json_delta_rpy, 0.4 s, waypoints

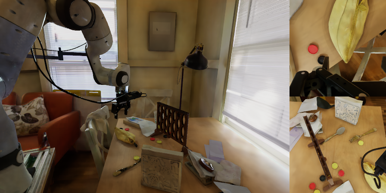R 469 364 149, -5 7 -100, -85 -53 0, 88. Camera 264 -523 496, 38 90 -23, 92 -39 1

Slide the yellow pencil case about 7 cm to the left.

{"done": true}
